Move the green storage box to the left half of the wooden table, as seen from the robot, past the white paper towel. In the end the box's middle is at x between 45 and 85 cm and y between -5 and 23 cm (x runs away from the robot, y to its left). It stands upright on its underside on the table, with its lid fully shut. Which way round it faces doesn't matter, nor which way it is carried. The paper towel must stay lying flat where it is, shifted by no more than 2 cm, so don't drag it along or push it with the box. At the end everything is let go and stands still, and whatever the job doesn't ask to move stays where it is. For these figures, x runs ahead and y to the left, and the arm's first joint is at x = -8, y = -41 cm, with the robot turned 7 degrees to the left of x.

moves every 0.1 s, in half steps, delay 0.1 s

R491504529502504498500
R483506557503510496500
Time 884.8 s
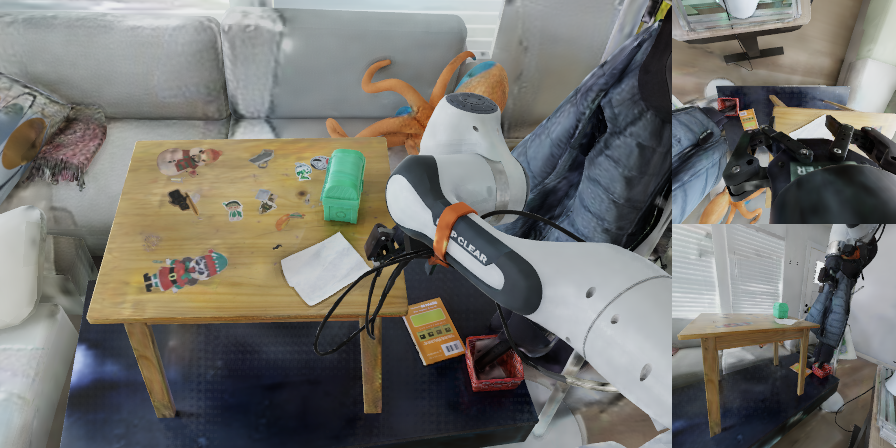C549 R532708398482598491403480483087e586635292

R468510605507514495500
R457512642507516493500
R452516669507518489500
R450518685507518489500
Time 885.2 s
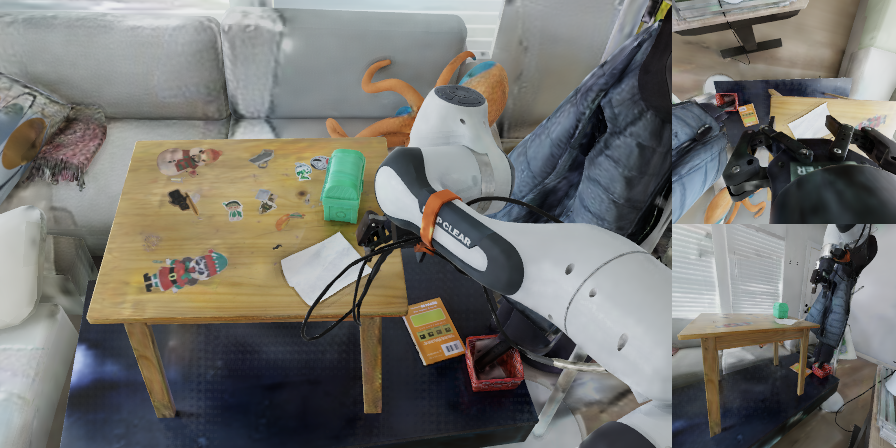C549 R527709411482598496402482488087e582634302

R449520692507518489500
R449518694507518489500
R449516694507518489500
R447512694507518489500
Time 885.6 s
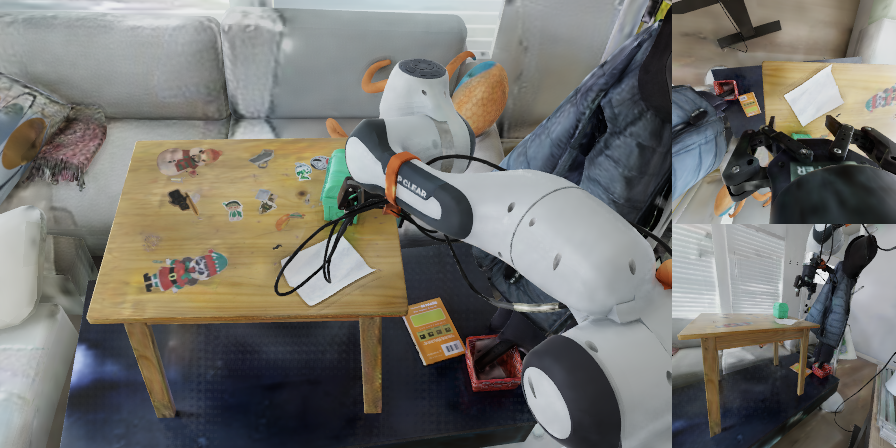C549 R520713435486599500401486495087e574635324

R445512696507520491500
R445512696509520491500
R451512677507520491500
R456510654507518489500
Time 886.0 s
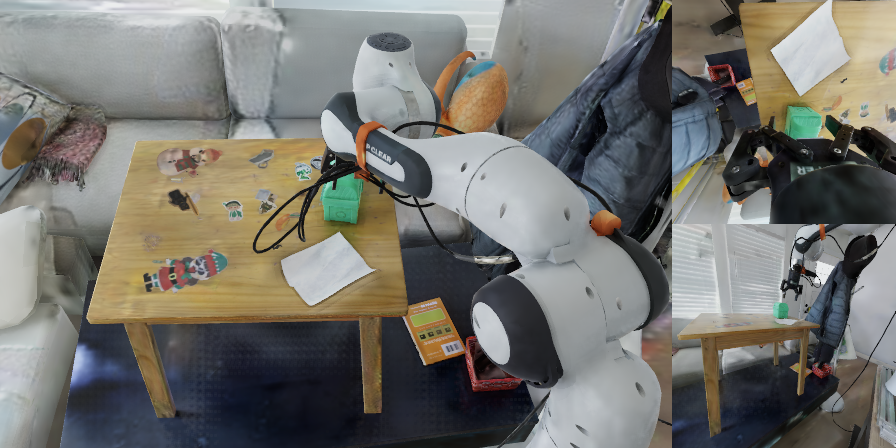C549 R513716461489599506401489503087e566642344

R466504617505518489500
R472498588505518489500
R482492555503514492500
R494488533501510494500
